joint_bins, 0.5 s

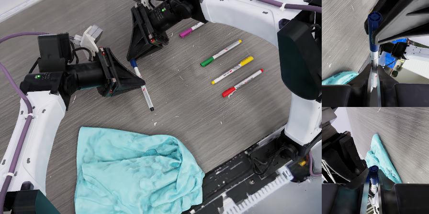R joints 10 117 83 -24 -54 37, 399 -75 127, 15 85 -50, -9 -49 -87, 13. L joints -29 126 96 -32 57 -34, 334 -50 128, -17 -86 -47, -7 -47 88, 9. Camera 146 0 759, 16 -10 -98, -53 -85 0

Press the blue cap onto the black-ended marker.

137 128 123 110 109 129 0 136 128 132 144 109 127 0
